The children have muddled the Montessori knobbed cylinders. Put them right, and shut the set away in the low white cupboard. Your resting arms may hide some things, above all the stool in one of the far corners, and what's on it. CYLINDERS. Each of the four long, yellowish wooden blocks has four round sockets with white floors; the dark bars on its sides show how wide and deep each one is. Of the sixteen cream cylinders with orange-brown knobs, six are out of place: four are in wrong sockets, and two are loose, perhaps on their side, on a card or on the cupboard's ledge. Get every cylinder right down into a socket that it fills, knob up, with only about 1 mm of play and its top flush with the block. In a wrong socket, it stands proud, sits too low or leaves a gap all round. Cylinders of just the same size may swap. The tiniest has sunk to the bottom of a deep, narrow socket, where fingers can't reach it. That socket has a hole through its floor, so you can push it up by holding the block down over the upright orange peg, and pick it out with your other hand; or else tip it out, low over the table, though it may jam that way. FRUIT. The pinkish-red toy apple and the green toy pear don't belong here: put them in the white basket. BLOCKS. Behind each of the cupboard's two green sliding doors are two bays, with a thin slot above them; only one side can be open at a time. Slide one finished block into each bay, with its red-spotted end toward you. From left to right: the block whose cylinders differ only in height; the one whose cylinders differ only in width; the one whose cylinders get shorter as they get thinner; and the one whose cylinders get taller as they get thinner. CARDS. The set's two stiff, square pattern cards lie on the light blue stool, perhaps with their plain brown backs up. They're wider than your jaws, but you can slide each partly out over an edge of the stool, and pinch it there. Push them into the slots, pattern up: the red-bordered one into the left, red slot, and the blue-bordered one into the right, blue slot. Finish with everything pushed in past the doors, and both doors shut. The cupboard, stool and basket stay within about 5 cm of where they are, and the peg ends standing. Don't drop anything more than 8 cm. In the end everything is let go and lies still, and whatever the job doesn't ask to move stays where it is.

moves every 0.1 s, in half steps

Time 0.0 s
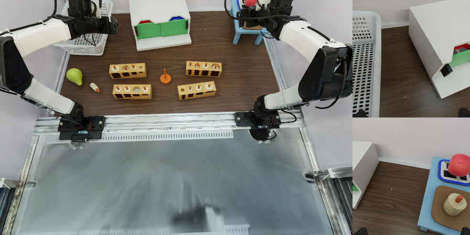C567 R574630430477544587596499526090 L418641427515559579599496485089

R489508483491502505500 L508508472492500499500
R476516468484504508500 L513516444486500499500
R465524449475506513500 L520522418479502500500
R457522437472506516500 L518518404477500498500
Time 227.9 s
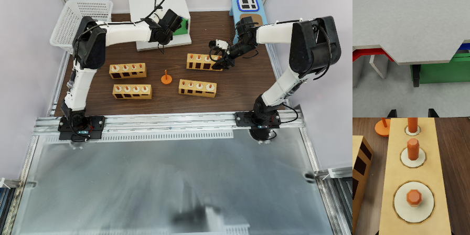C567 R540669395429570505510503599053 L474660436483553583598505517029

R481420508503524500490 L438474460491510502500
R466422515503530497490 L434460464493510498500
R457426518502536496490 L422468456490512501500
R449434527505542496490 L416472453488512502500
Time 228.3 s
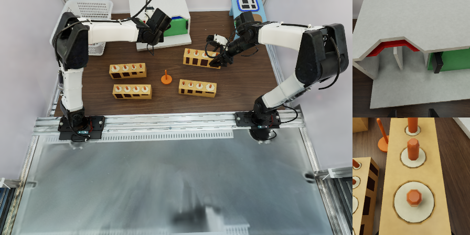C567 R535661392430571509519506598053 L464656430486557581599507512029

R447440539509548498490 L418476452488512502500
R446448548512550498490 L421484449488514502500
R439454551514552498490 L419486447487514503500
R433456557516554500490 L418488446487514503500
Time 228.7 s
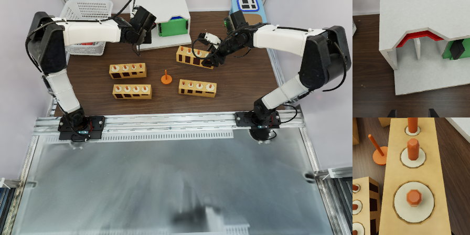C567 R527660391435574516533508594053 L453652423490562578600508506029

R429452562520556502490 L421488449487512503500
R423452567521558503490 L417492444485512504500
R421452574522560505490 L417498442484512506500
R421452574522560505490 L416504437482512507500
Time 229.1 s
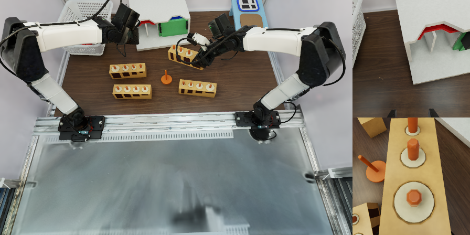C567 R516661392442577526548507587052 L441647417494564576600507501029

R418448574524560506490 L415508436481510508500
R417444575525562508490 L414508434480510507500
R420442572525560511490 L420512439481508508500
R416440571526562512490 L428516443482508507500
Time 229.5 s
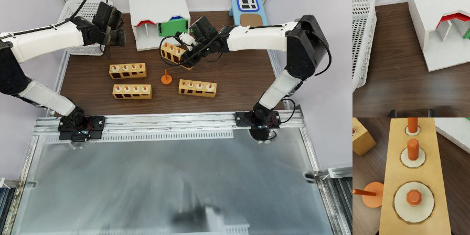C567 R504661394450579536563505578052 L430644410496568573600507498029

R413440570527566511490 L441520448482506507500
R425440566527560511490 L453526456484506506500
R426442562526562509490 L467528467487504506500
R431446558524566506490 L479530475488504505500
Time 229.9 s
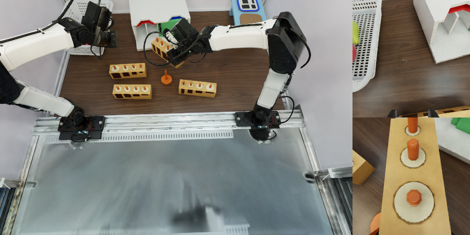C567 R491660397457578546576503565052 L425643406497570571600508496029

R441446557522562505490 L486530480490502506500
R436450554524564506490 L486528483491502505500
R439454549524566504490 L486526483491500505500
R457456549525560502490 L487526485491500505500
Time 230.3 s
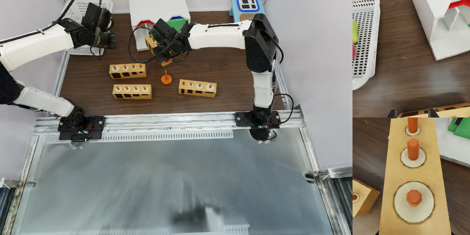C567 R479660400466578552586503551052 L424644405498571570600509495029

R469482544524560504490 L488520486493500504500
R492510538523560502490 L491510492
R502508540524556501490 L495502497
R505514543525550502490
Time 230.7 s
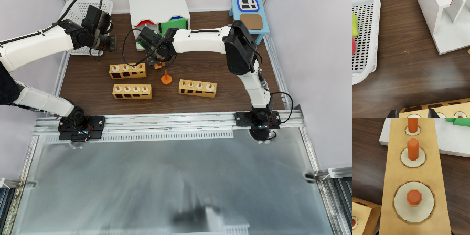C567 R472668401479580556594502533052 L423647403496573568599510495029

R510512544527544504490
R509482545531536506490
R502472558532530507490
R498462569534524506490
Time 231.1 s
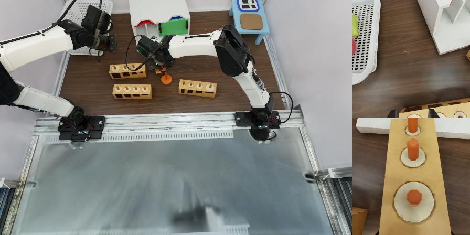C567 R473677401485582556597501525052 L423647403496573568599510495029

R495452569535522507490
R495456569535520507490
R501458572534520506490
R501462572532518504490
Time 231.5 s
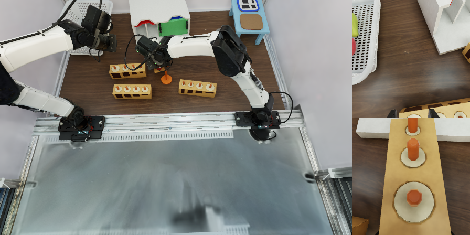C567 R472678404484580557597503523053 L423647403496573568599510495029

R503460566531518503490
R505464561530516501490
R504468564531516503490
R503472568531516503490
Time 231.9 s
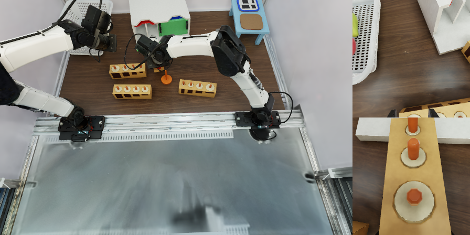C567 R471678404484580557597503523053 L423647403496573568599510495029

R504476573531516503490
R502480577531516503490
R502478577531516503490
R503478576531516503490
R503476576531516503490
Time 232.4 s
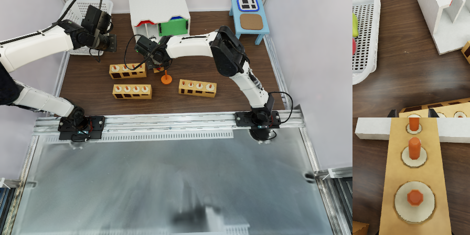C567 R471679404484581557597502523052 L423647403496573568599510495029

R505474577532516504490
R505474577532516504490
R505474577532518504490
R505474577532516504490
R505474577532518504490
R502480558524512504490
R501494520508504501490
R500500500500500500490
hold
R502498506
R502498506
R502498506
R502498506
R502498506
R502498506
R502498506
R502498506
R502498506
R501498504
R504480499507504499490
R506462495511506501490
R507446489517508501490
R509430482521510503490
R512424498524512504490
R509420511527514504490
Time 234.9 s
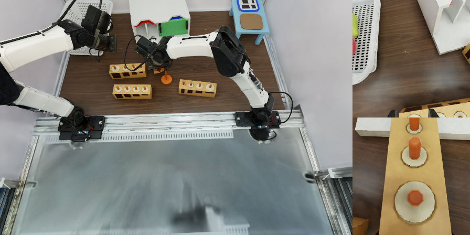C567 R471679403485581557597502523052 L423647403496573568599510495029

R504428533527514504490
R503432550525514505490
R501432548525514505490
R498444554525512505490
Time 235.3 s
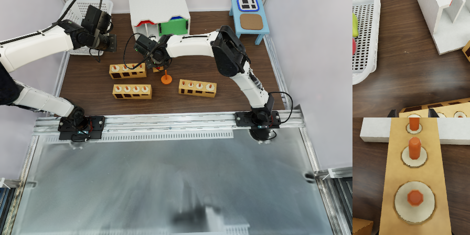C567 R471676404484580557597504523052 L423647403496573568599510495029

R500462552525512502490
R501474551524512501490
R500472552524512501490
R499476555525512502490
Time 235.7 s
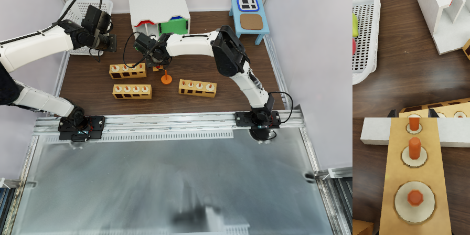C567 R471676405484580557597503523052 L423647403496573568599510495029

R499482558525512502490
R497486562525512502490
R496490566525512502490
R497492571527512504490
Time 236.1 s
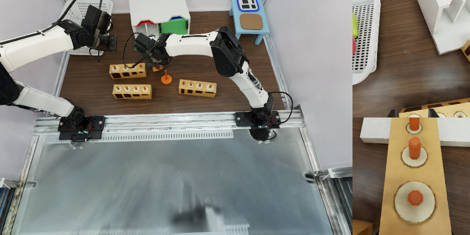C567 R470677404485581557597502523052 L423647403496573568599510495029

R498490569525512505490
R499486571526512507490
R499484571526514507490
R499484571526514507490
R499484571526514507490
R499484571526514507490
R499484571526514507490
R499484571526514507490
R498488554519510505490
R500496518507504502490
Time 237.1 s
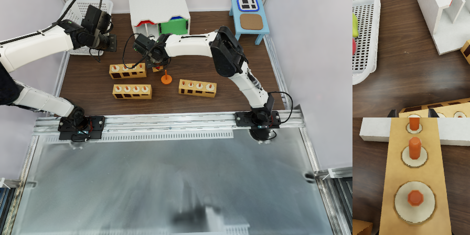C567 R470677404485581556597501524052 L423647403496573568599510495029

R501500502500500500490
R503494503
R502490506
R504488507506502500490
R504488507507504499490
R504488507507504499490
R504488507507504499490
R502490506
R502490506
R502490506
R502490506
R502490506
R502490506
R502490506
R502490506
R502490506
R502492506
R502492506
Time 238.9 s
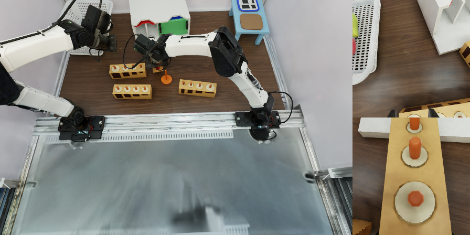C567 R470678404485582555597502524052 L423647403496573568599510495029

R502492506
R502492506
R501492504
R501494504
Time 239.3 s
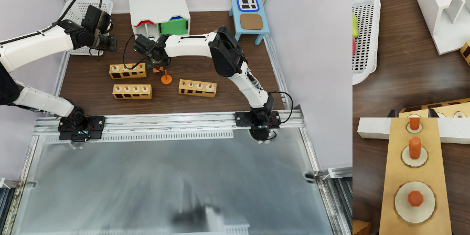C567 R470678404486582556597501524052 L423647403496573568599510495029

R501494504
R500494503
R500494503
R500494503
R500494503
R503478497505504503490
R506460492511506504490
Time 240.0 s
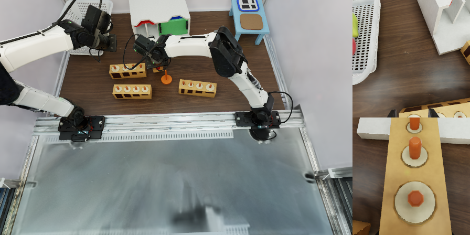C567 R471678404486581556597500524052 L423647403496573568599510495029

R508444488516508507490
R507428484518510509490
R497436500515506511490
R486454509509502511490
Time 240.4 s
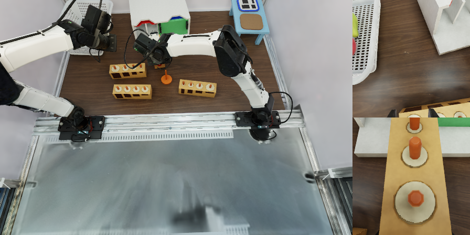C567 R474671406490574566599499516052 L423647403496573568599510495029

R483486520501498507490
R481506527495496504490
R478506521495494504490
R478522524494494502490
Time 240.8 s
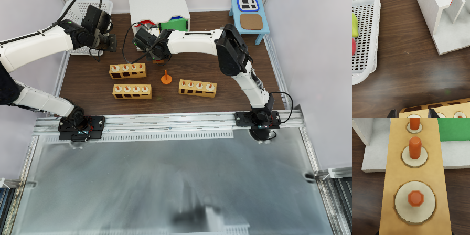C567 R473666410488571569599503514052 L423647403496573568599510495029

R482542515492492496490
R479552510491490495490
R478548505491488495490
R480542504490488498490
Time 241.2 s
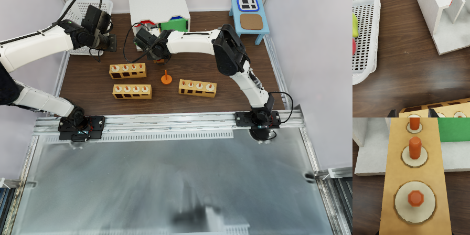C567 R473670413490572569599501513052 L423647403496573568599510495029

R477536504492488499490
R475536505490490501490
R475542505490490501490
R475544505489488499490
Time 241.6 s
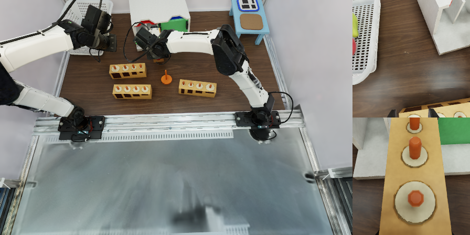C567 R473671415490571570599502513052 L423647403496573568599510495029

R479540500489488499490
R476534496489488499490
R475530492490488501490
R474528491490488501490
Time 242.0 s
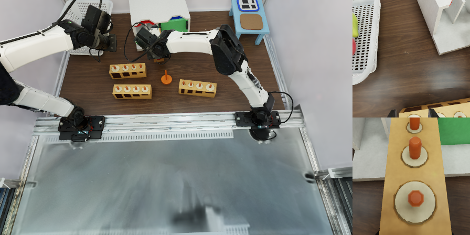C567 R473671416490571570599501513052 L423647403496573568599510495029

R475530489489488499490
R477532488489488499490
R478530490489488499490
R481528490490490501490
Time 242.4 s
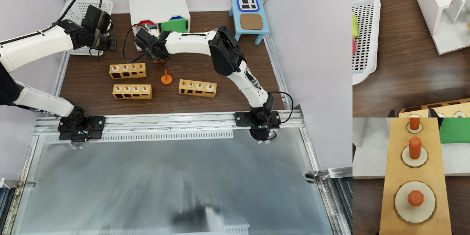C567 R472673416490572569599500514052 L423647403496573568599510495029

R487520490491492502490
R488508492493494504490
R491500495495496504490
R495498497
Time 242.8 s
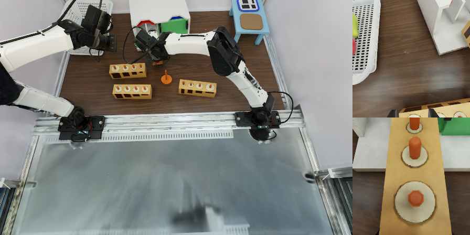C567 R470676414487574566598501518052 L423647403496573568599510495029

hold
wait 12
R500500506
R496500511
R493502516
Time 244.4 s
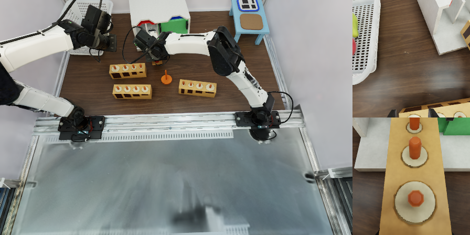C567 R470676414486574565598502518052 L423647403496573568599510495029

R491502518
R496512517
R502522514498498494490
R502524514496498493490
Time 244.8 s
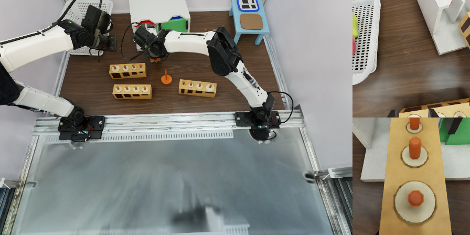C567 R468674418485573567598505517052 L423647403496573568599510495029

R503524513496498493490
R499520514498498494490
R500518513496498493490
R499518514496496493490
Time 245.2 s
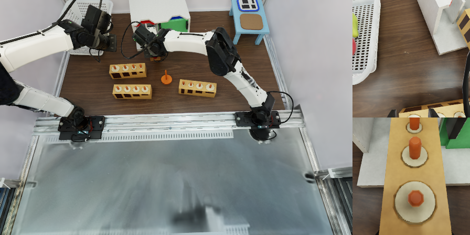C567 R467674421485572567598505517052 L423647403496573568599510495029

R499520511495496494490
R509522508494496492490
R515522506494496492490
R517522504495496494490
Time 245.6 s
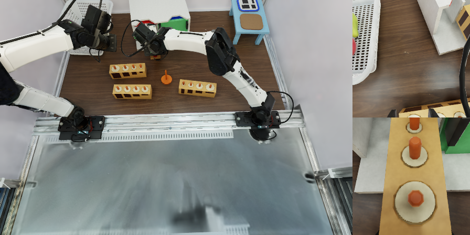C567 R468674423486572568599504516052 L423647403496573568599510495029

R517522504495496494490
R513522500495496494490
R509516495495496497490
R505512493495496497490
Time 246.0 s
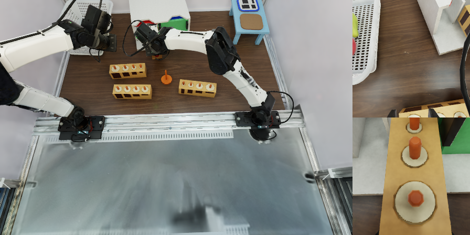C567 R469676424487573567599503516052 L423647403496573568599510495029

R504512492496494498490
R502510493496496498490
R504510492496496498490
R502502493
R502498496
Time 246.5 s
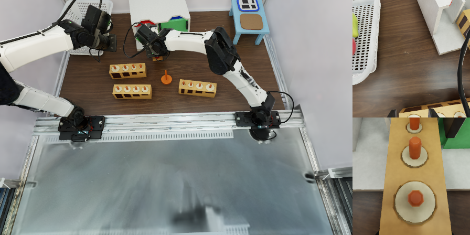C567 R470678423487574566598502517052 L423647403496573568599510495029

R500494497
R499492498
R502492499
R500492500
R500492500
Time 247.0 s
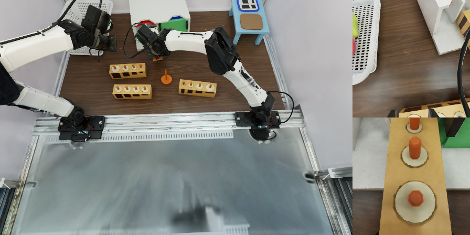C567 R470678423486574566598502518052 L423647403496573568599510495029

R499492498
R499492498
R499492498
R500492500
R500494500
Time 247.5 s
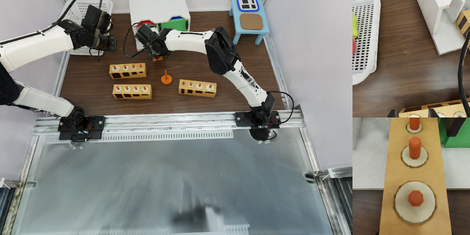C567 R470678423486575565598503518052 L423647403496573568599510495029

R500494500
R500494500
R500494500
R498494501
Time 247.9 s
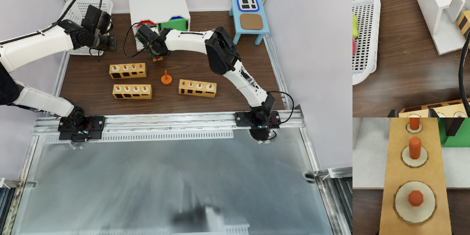C567 R470678423486575565598502518052 L423647403496573568599510495029

R498494501
R498496501
R498496501
R498502501
R498508501
R498510501
R498516504
R496520508
R498522510
R497522515
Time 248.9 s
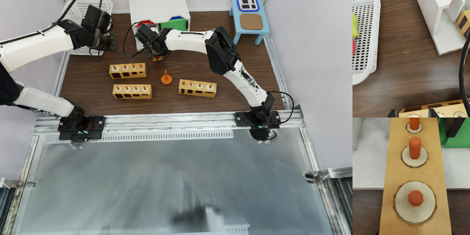C567 R470678423486575565598503518052 L423647403496573568599510495029

R495524519
R496524524
R495524528
R495530528
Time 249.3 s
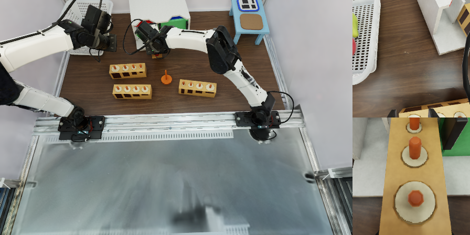C567 R469675425485573566598505517052 L423647403496573568599510495029

R496542524498498494490
R498554520495498491490
R498562520495498488490
R498562520494498490490
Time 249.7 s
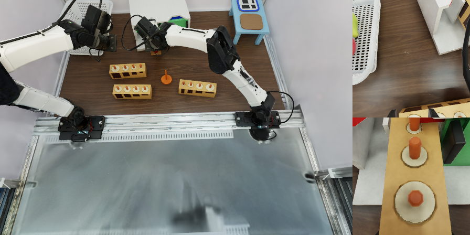C567 R468672428484573567598506518052 L423647403496573568599510495029

R500558521495498491490
R499558527496498493490
R499556533498498494490
R497556537
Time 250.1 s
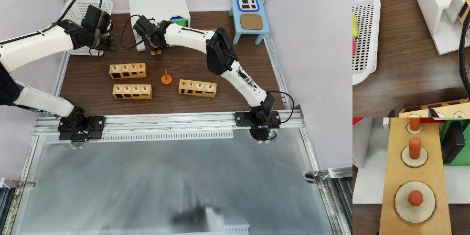C567 R468672428485574566598503518052 L423647403496573568599510495029

R497556537
R499556533
R499558533
R499558533
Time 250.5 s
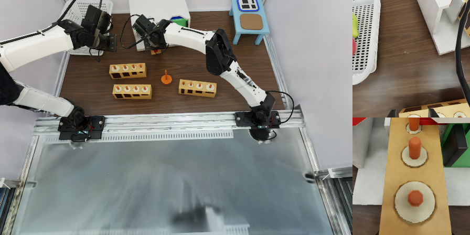C567 R468672428486574566598502519052 L423647403496573568599510495029

R499558533
R497558531
R499558533
R497558531
R498558523
R499556514
R501558507
R501556502
R502550496
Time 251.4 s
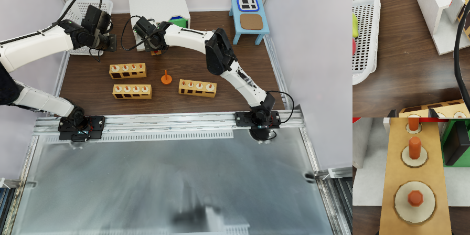C567 R468673429486573567598503519052 L423647403496573568599510495029

R502546490
R503546485
R503544479495502497490
R505542481495502497490
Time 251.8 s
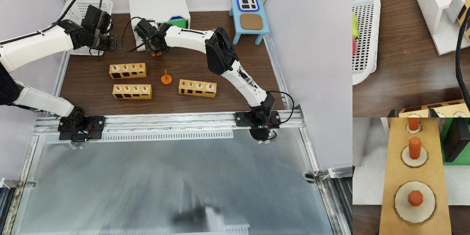C567 R469675428486573567598503518052 L423647403496573568599510495029

R505536488495502497490
R502528490
R498522491
R498520491
R498520491
